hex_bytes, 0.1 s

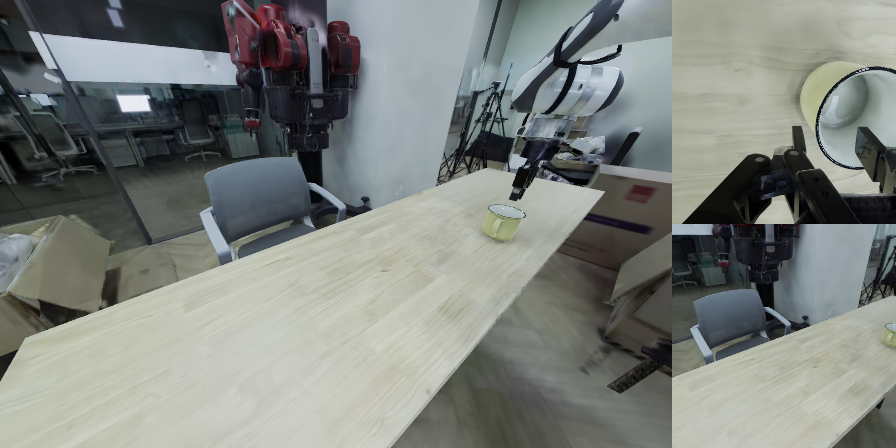R 561 272 624, -13 99 -11, -76 -17 -62, 43. Camera 393, -1 50 86, 100 1 0

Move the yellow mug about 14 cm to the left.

7FF7FE820800800800816
